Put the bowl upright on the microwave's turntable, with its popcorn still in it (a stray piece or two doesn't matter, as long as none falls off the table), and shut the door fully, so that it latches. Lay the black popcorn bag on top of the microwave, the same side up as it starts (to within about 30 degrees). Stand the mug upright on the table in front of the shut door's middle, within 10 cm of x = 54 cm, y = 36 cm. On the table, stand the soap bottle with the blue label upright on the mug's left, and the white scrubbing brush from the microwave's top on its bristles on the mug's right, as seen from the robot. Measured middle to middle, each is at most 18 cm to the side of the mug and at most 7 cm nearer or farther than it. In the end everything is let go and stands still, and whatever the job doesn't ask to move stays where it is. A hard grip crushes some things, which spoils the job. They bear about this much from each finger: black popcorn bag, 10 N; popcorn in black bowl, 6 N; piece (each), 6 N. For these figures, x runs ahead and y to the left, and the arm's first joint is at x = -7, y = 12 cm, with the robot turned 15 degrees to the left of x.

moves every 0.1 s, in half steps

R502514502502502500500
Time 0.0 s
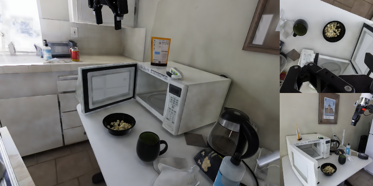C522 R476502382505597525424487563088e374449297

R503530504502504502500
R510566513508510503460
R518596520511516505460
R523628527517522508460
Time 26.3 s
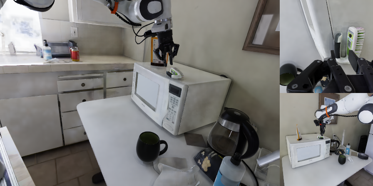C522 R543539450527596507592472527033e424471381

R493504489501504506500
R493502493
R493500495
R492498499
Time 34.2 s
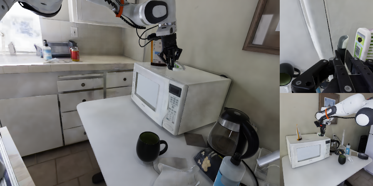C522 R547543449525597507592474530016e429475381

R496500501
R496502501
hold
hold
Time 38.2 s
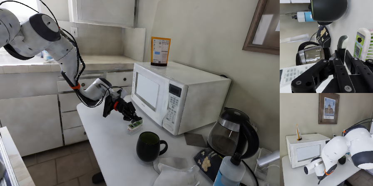C522 R508613425572523435485597518016e398516406

R523532511486500498490
R521524509490500499490
R521516509492500499490
R517510506494500499490
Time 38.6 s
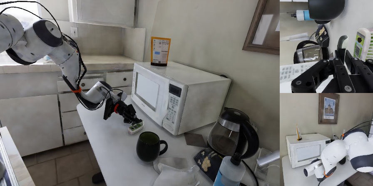C522 R509617426573521435486598515016e399520406

R516506504
R516504504
R514504504
R514504502
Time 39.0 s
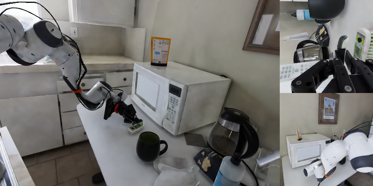C522 R510617426573520435486598514016e400521406

R514504502496502500514
R510504501496502500514
R506502501498500500514
R502502502500500500505
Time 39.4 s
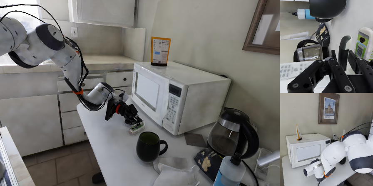C522 R511617427573519434486598512030e401523406

hold
hold
R498498498
R496498498
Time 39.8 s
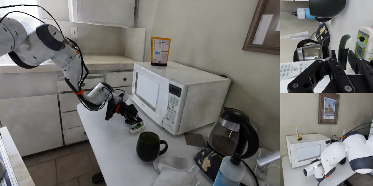C522 R512617427573519434486598512030e401524406

R496498498
R496500500
hold
hold
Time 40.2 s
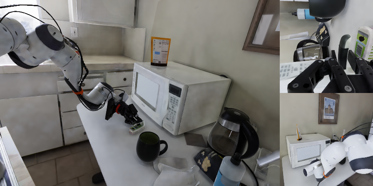C522 R511617427573519434486598513030e401524406

hold
R500500496
R500500496
hold
hold
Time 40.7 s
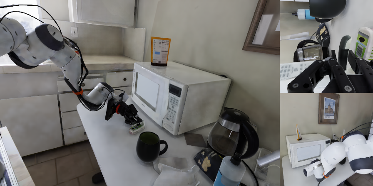C522 R511617427572519434486598512030e401524406

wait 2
R486496512
R475494523
R454486543
R436478557
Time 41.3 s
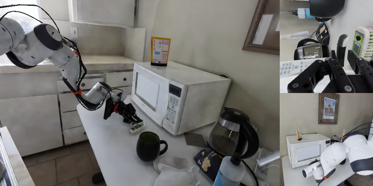C522 R508617430573519435486598512030e398523406

R441456555
R450440546
R466426528
R480416514501506504500
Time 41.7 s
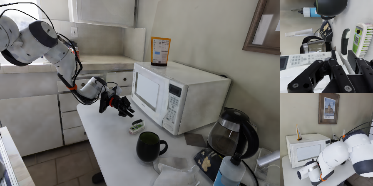C522 R500609437574518435487598512030e394520406

R506424483505506509500
R526434455508504513500
R553444418514502520500
R574450394519500527500
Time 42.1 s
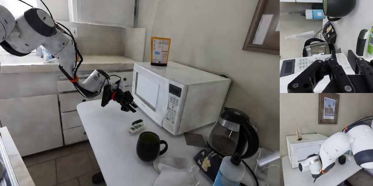C522 R506600432572524434483597517030e395509405

R584452375524498533540
R585454368529496540540
R581456367533496544540
R575458370534496547540
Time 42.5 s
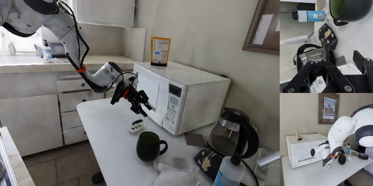C522 R522594413566542438468591528056e404490398

R570460378538494549538
R569462384540494549528
R570462388540492547519
R574460392541492545510
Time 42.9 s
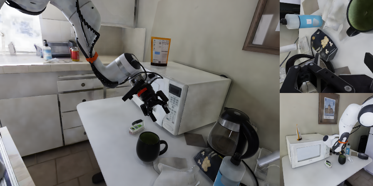C522 R537589392554566448449575542088e418473384

R573462396543492546500
R573464402543494546500
R578460407543492544500
R584458410543492542500
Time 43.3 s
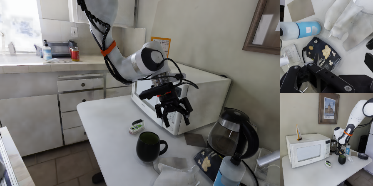C522 R548586372535586463433551554089e433465365

R594454411542492537500
R600452410540492537500
R602454406536492537500
R606456406534492534500
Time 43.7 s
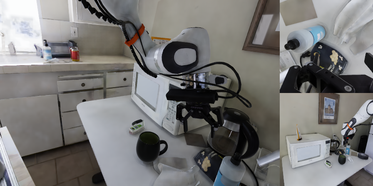C522 R561580354517597482425525561089e445464349

R610464413531492530500
R611474419527494526500
R601488434522494521500
R594496445516496516500
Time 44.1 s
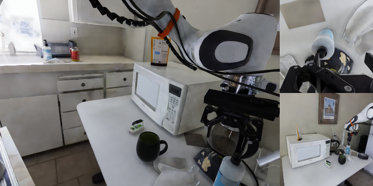C522 R572576339504600495421506562089e455472339

R575508465511496511500
R561514479507498507500
R545510494505498505500
R532502502
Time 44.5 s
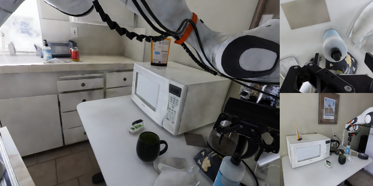C522 R578579335500600498421501561089e462480336

R524494503
R518488500
R514486498
R512486498
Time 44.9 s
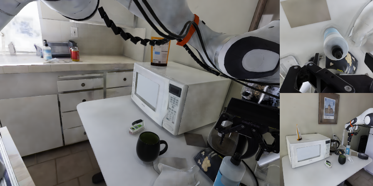C522 R580579336499600499420500561089e463482336

R513490496
R508494497
R506500499
hold
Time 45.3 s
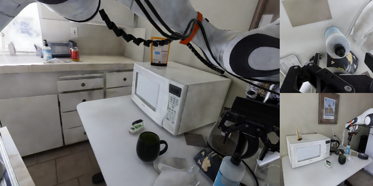C522 R581577335499600500421500561089e464483334

hold
hold
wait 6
R496510500
R496522500
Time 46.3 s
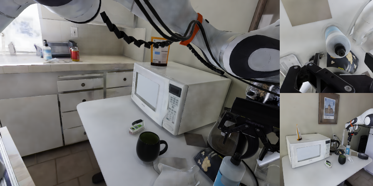C522 R581578336499600500420499561089e465484334

R496544500
R498564500
R500572500
R504572502
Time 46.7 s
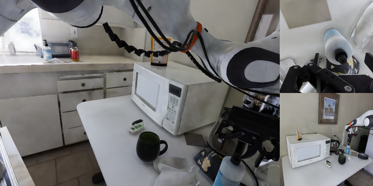C522 R580585335498600499420499561089e466486335

R504560502
R506548503
R506534503
R505526505
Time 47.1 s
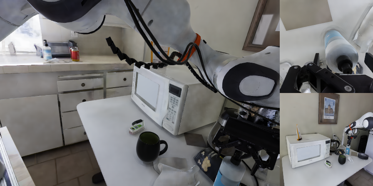C522 R580592335497600499420499560089e467489335

R505516505503500494460
R505512505503500494460
R503508504503500494460
R501508504502500496460
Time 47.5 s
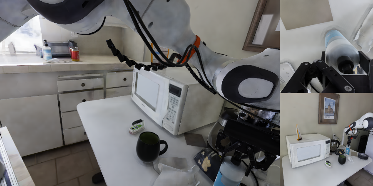C522 R581593335498600499420499560064e467490335

R501508504502500496460
R501508504502500496460
R501508504502500496460
R498508502502500498460
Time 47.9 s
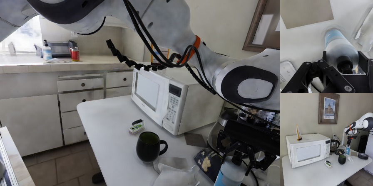C522 R582593336499600499420500561062e467490335

R496506501
R496506501
R496506501
R496506501
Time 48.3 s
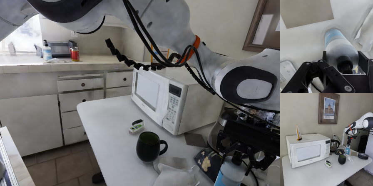C522 R582593336500600499420500561062e467489335

R496506501
R496506501
R496506500
R496506500
R496500500
R496492501
R496474500
R496458500
R496448500
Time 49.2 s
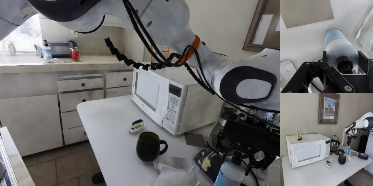C522 R582593336500600500420501561062e467489335

R496438500
R494442499
R492452499
R490462499
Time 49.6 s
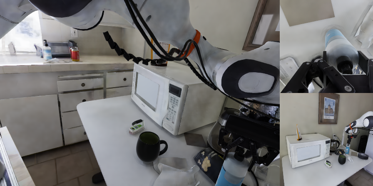C522 R582589336502600500420501561062e466487335

R488468499
R488470499
R488470499
R492472497
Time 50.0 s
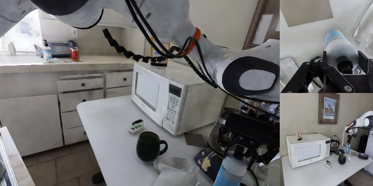C522 R581587336500600500420500560062e466487335

R496478498
R499488496
R501498494
R503504494
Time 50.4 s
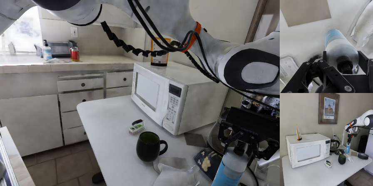C522 R581584336499600501420499560062e465485335

R503506494
R503506494
R502506496
R502506496
R504506497
R504504497
R504504499
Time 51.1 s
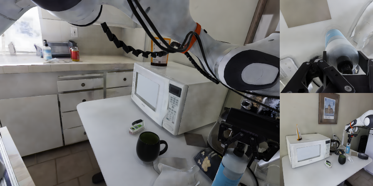C522 R580585336499600500420499560062e465485335

R506500499
R506500499
R506498501
R506498501
R506500501
R504500500
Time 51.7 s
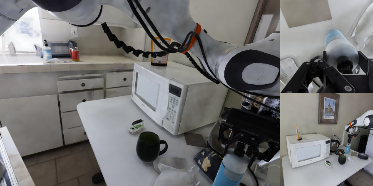C522 R581585336499600500420499560062e465485335

hold
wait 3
R497488512
R491478521
R473468557
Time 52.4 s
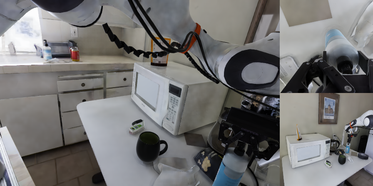C522 R581584337500600500420500560062e465485336

R453460587
R428456622
R406456641
R391460650
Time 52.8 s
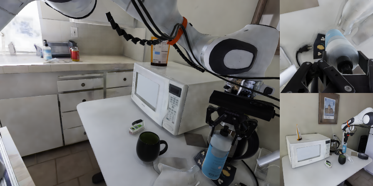C522 R576580356500600499420501560062e461480342

R383462647
R380466640
R378468636
R376470634
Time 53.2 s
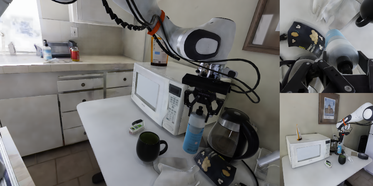C522 R563576380500600499420501560062e452472350

R374470633
R372472633
R371472631
R367476627
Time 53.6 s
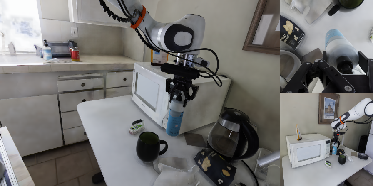C522 R547573403500600499420500560062e444467356

R366480622
R364486618
R363490616
R363496614
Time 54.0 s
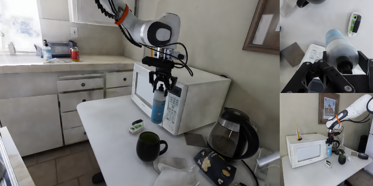C522 R530571425500600499420500560062e437464361

R363500612
R363506612
R363510610
R368516608
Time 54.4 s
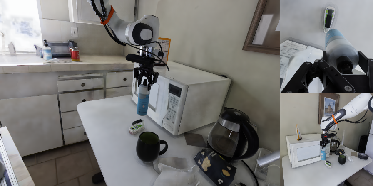C522 R511573445500600499420500560062e431463366

R372522607
R382530604
R393536601
R405538597
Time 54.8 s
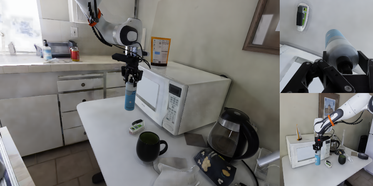C522 R492577462500600500420500560062e426465372

R418538595
R429538588
R435536585
R444536576
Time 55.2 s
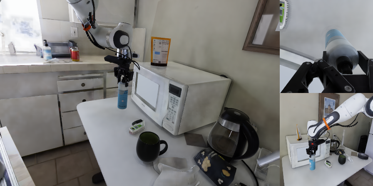C522 R480582475500600500420500560062e424470379

R449536570
R459538557
R466540548
R478540533
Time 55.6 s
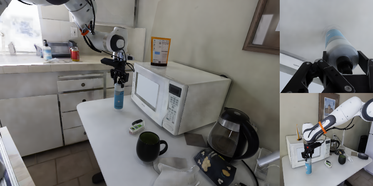C522 R474588483500600499420500560062e423475384

R487540523
R492532513
R495524509
R493512507
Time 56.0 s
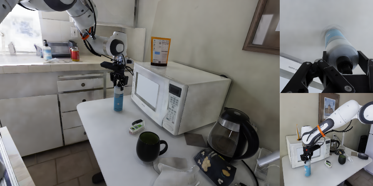C522 R473593485500600499420500560062e424479386

R493504505
R492504503
R492504503
R492504501500502500527
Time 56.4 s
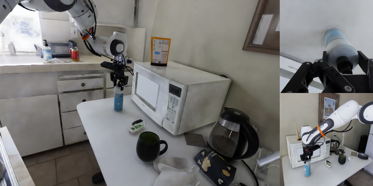C522 R473593485500600499420501560062e424479387

R492502501500502500528
R494502501500500500527
R496504500500500502519
R499504496500500502510
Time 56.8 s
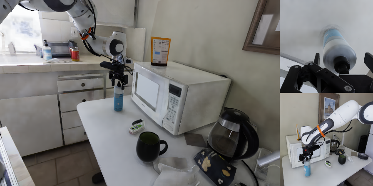C522 R472593486500600500420500561088e424479387

R500502496
R500502496
hold
hold
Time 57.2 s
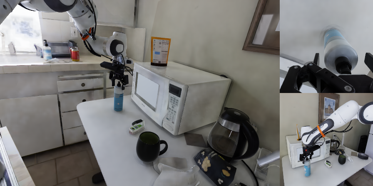C522 R473594485500600500421500561089e424479386

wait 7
R500482498
R500466498
R500430498
R499396496
R500390486
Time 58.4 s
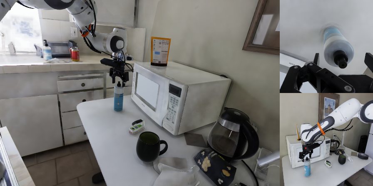C522 R473586486500600500421500561089e423477385

R501398478
R513436445500498502500
R523470416500496504500
R536500373499494506500
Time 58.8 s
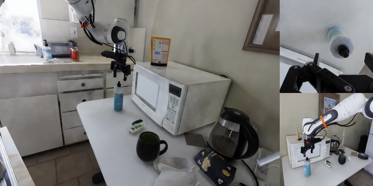C522 R476577480500600500421500561089e423470380

R545512346501492508500
R548518329505490509460
R544516322509490511460
R541516320511490511462
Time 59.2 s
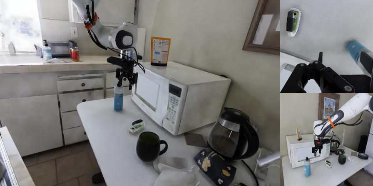C522 R487582457496600499418497557070e426463370

R538514323513490512472
R538516325513490512481
R539518330513490510491
R541520332513490510500
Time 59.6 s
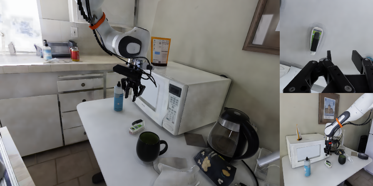C522 R496587430490599502416490553046e429458359

R545520336513490510500
R546522339511490507500
R548522343511492507500
R544522356511492505500
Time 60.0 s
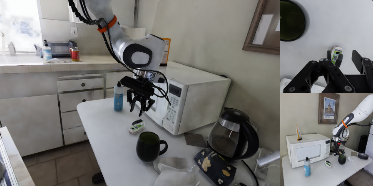C522 R505592404484599504414484549046e433457352

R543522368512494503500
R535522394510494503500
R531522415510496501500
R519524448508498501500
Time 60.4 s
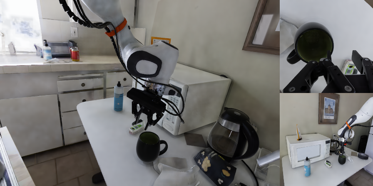C522 R510596386481598507413480546046e437457347

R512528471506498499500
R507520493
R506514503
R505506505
